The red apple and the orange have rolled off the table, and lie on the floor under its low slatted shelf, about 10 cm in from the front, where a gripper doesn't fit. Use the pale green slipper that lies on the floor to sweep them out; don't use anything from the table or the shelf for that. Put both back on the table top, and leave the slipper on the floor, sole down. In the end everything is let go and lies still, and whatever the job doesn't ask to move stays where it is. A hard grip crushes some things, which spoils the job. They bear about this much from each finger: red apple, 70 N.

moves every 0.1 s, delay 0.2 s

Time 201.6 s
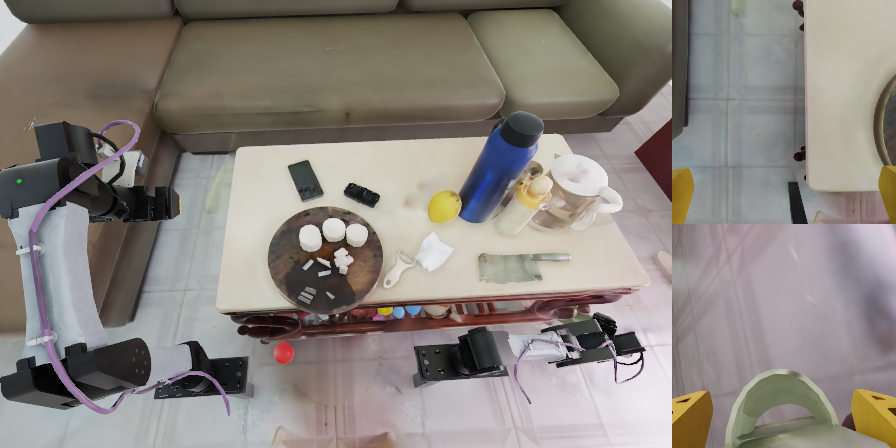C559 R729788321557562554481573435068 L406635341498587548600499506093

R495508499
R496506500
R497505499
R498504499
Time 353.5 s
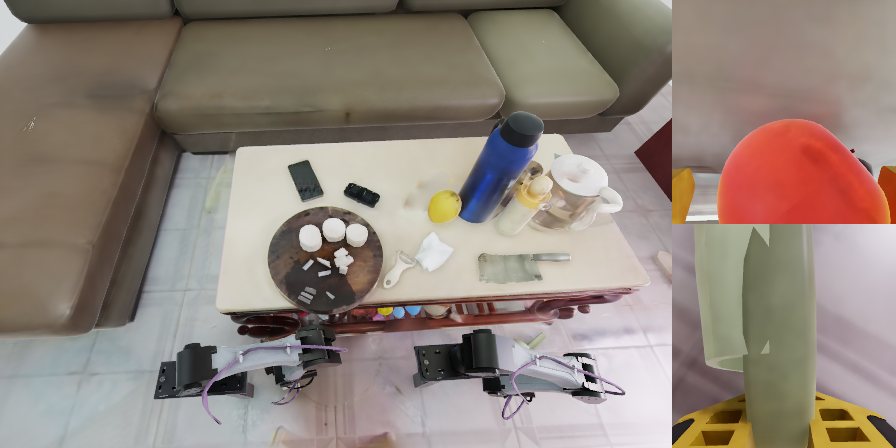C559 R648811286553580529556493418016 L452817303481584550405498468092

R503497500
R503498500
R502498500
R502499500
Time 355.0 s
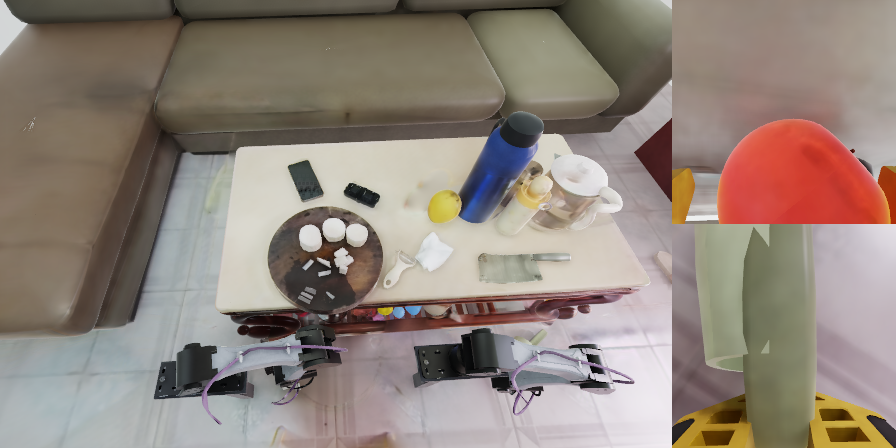C559 R653808288549583526560490420016 L452817303481584550405498468092

R477512490491507520490
R474514489492507518490
R473514488493507517490
R473514488493506516490
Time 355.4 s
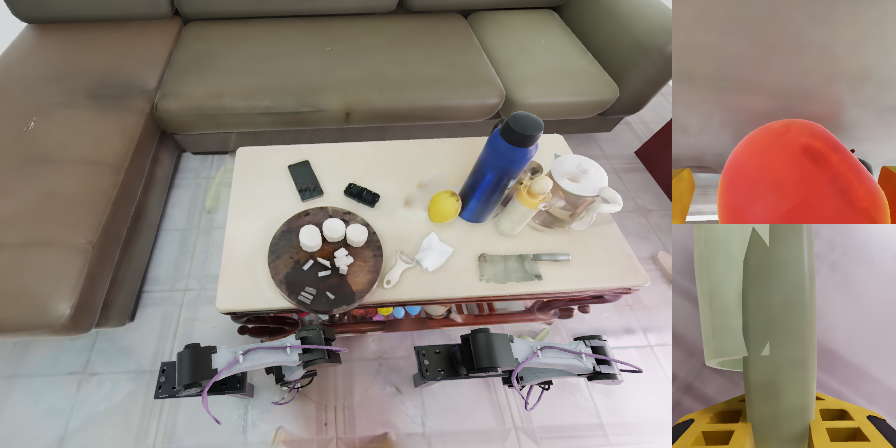C559 R656807289545586523560490421016 L452817303481584550405498468092

R474514488493506516490
R474514488493506515490
R474514488493506515490
R474514488493505514490
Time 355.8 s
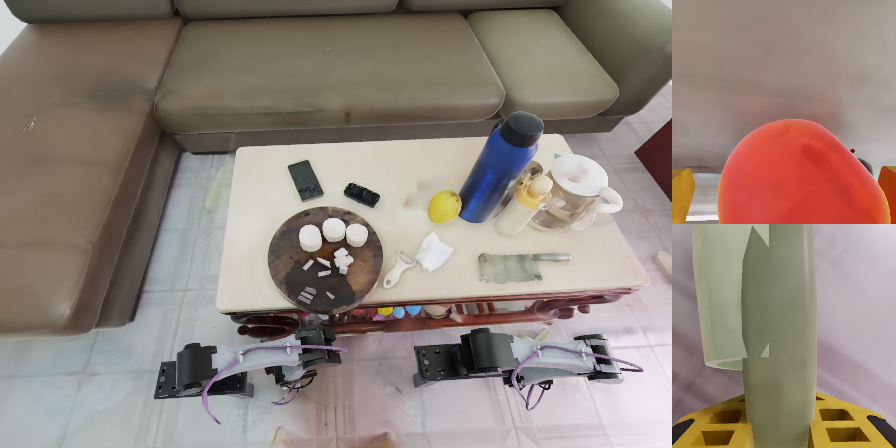C559 R655807289544587523560491420016 L452817303481584550405498468092

R476513489494504513490
R477512491495503512490
R481510494497502510490
R485507498499501507490
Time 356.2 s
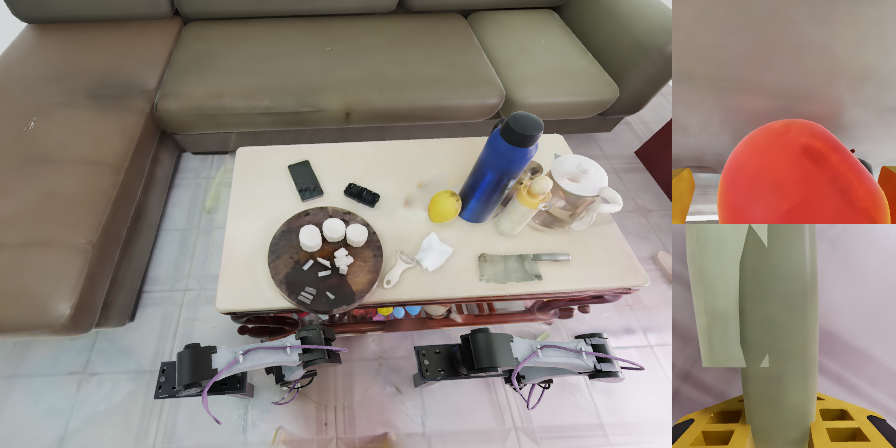C559 R654808288541589519558491419016 L452817303481584550405498468092

R489504500500500505490
R493503503501499503490
R496501504
R498500504502498500490
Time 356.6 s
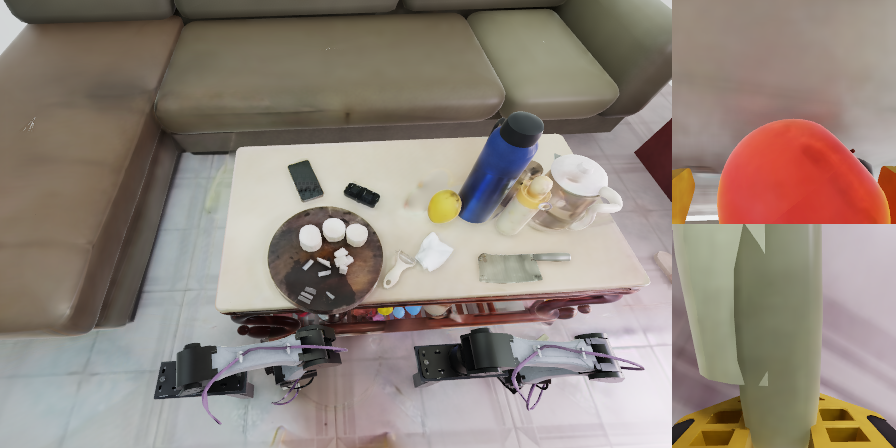C559 R650810285535593513556491418016 L452817303481584550405498468092

R500500504502498499490
R500500504502498499490
R501499504502498499490
R501499504502498499490
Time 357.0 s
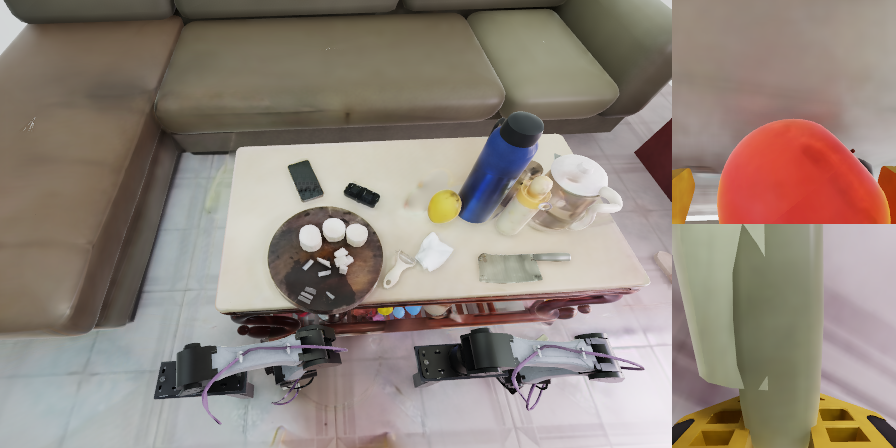C559 R649811285533593513555491417016 L452817303481584550405498468092

R501499503
R501499503
R502499503
R502499503
R502499502
R502499502
R502499502
R503499502
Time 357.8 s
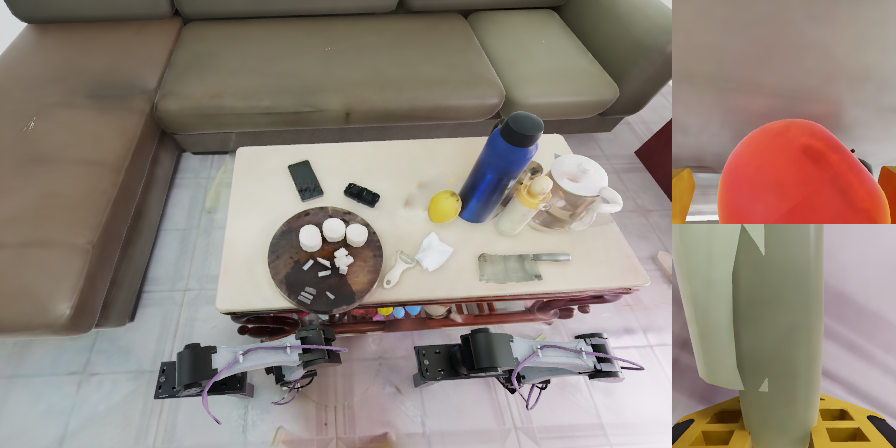C559 R648811285533594513556492418016 L452817303481584550405498468092

R503499501
R503499500
R503499500
R502499500
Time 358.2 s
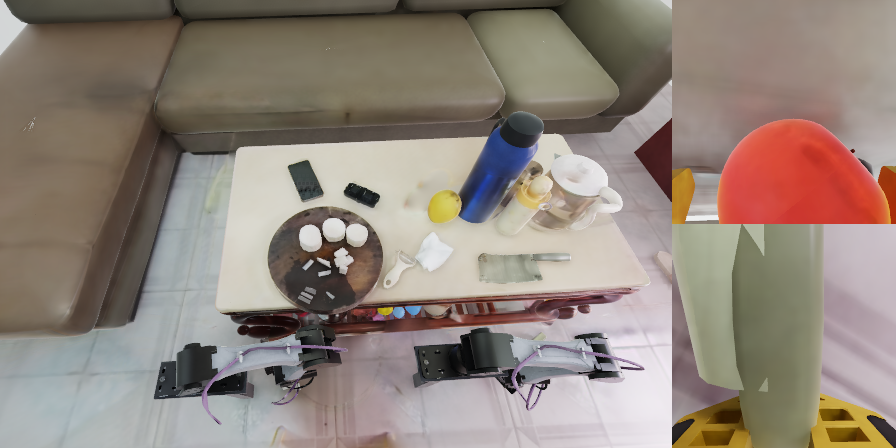C559 R648811286532594514557493418016 L452817303481584550405498468092

R502496499
R503492497
R508485491499497498490
R514477485497494496490
R530473477492490494490
R546471474489485491490
R560471474485482489490
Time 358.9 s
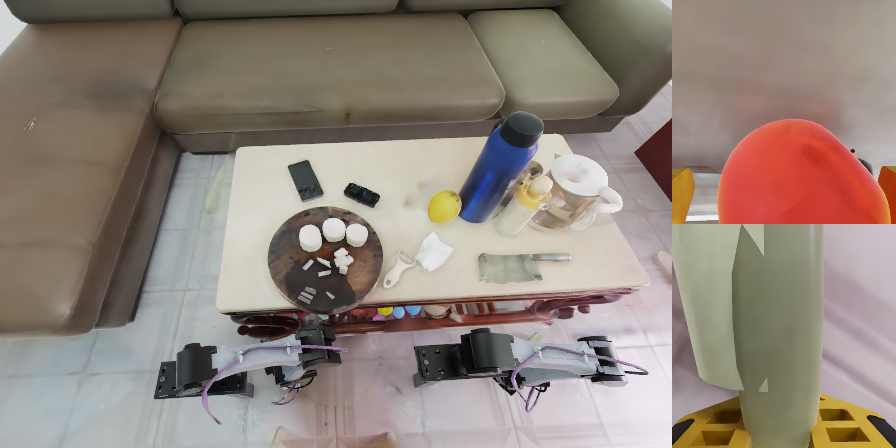C559 R646809284529594515560494420016 L452817303481584550405498468092

R566471473483480488490
R567474473481480489490
R568475473481480488490
R568475473481481487490
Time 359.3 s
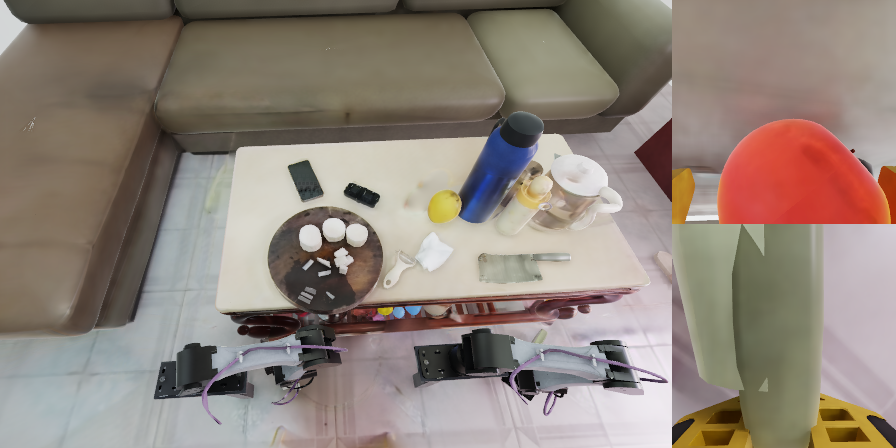C559 R656803279533594511573483433016 L452817303481584550405498468092

R568475475482482486490
R571476477483483484490
R576476479483483482490
R579477481484483480490
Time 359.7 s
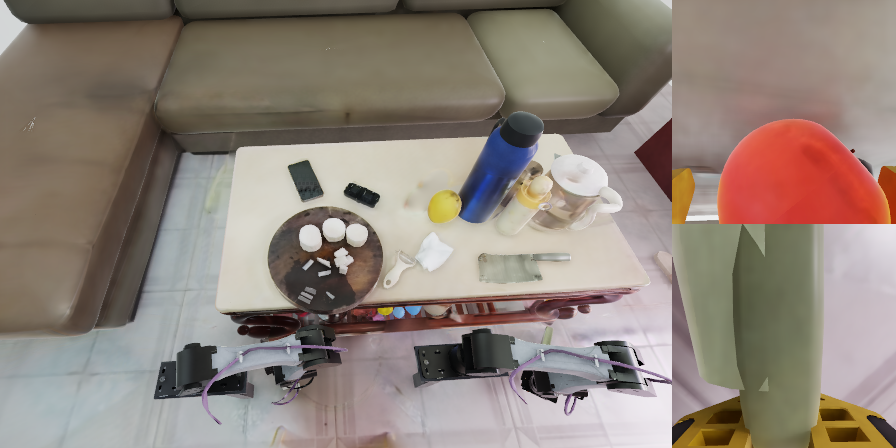C559 R670801275539592507581469451016 L452817303481584550405498468092

R576480484485484480490
R567486488486484481490
R556493492488483483490
R550495500490482485490
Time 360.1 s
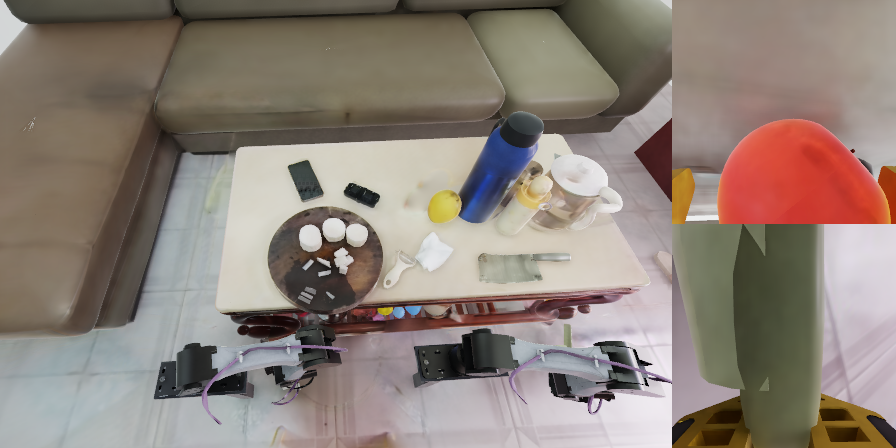C559 R696795272556582504580446475016 L452817303481584550405498468092

R550493506491482485490
R552489513493482484490
R553486520494481483490
R548486525495482484490
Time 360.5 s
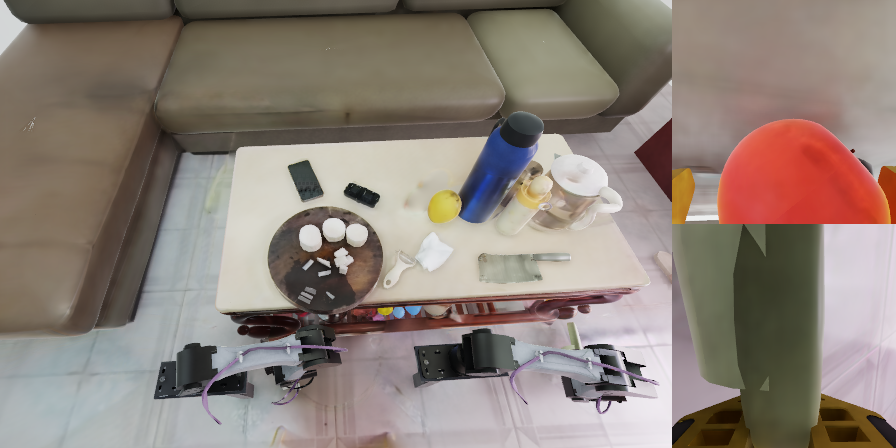C559 R710796273566575508575435494016 L452817303481584550405498468092

R542488532496482485490
R536489537497482487490
R533489538497483488490
R530487537497484489490
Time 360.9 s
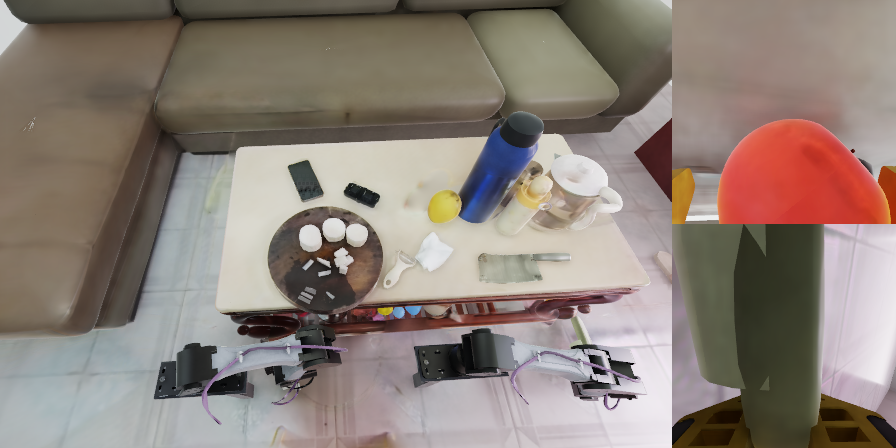C559 R722794279573566516566425510016 L452817303481584550405498468092

R529484536496485489490
R526483535496486489490
R524482536496487490490
R521484535497489491490
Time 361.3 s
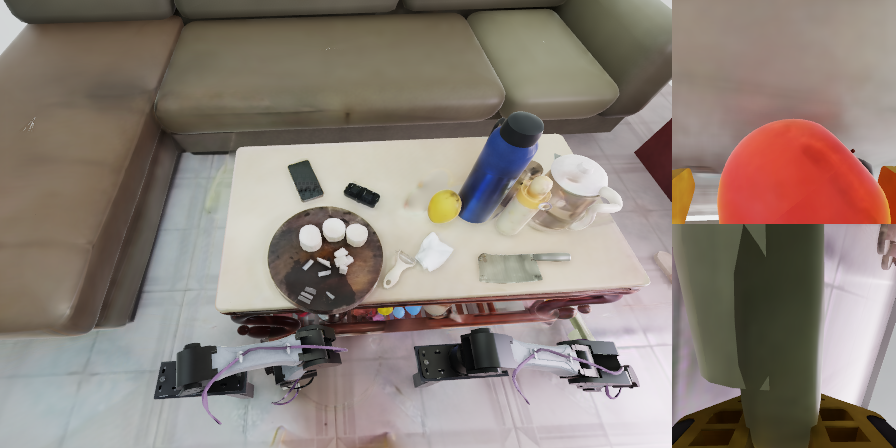C559 R729794289574562526557421523016 L452817303481584550405498468092

R518485534497490492490
R514487528498492493490
R512487521499494494490
R509489513500497495490
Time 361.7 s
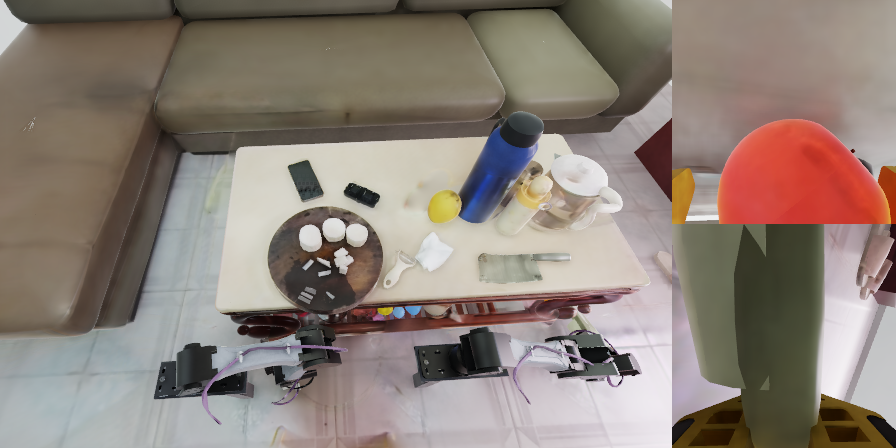C559 R733792299574559532550420533016 L452817303481584550405498468092

R509489507500498496490
R508489505501499496490
R508489505501499495490
R508489505501499495490
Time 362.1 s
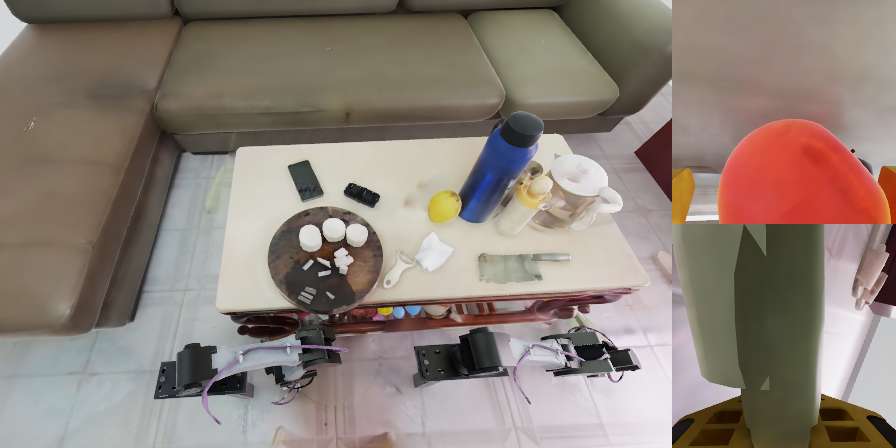C559 R734791302573559534548420535016 L452817303481584550405498468092

R508489505501499495490
R508489505501499495490
R507490504501500496490
R506491503501500496490
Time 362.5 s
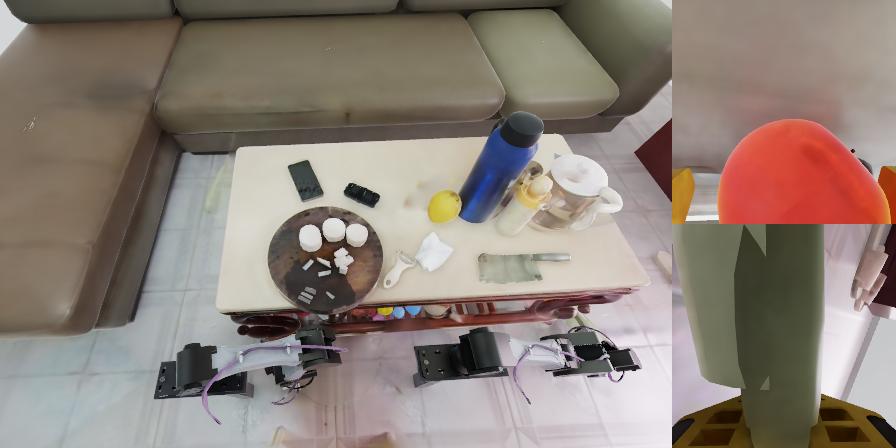C559 R734791302573559534548420536016 L452817303481584550405498468092

R505492502501500497490
R505493500501501497490
R505493499501501497490
R505493499501501497490
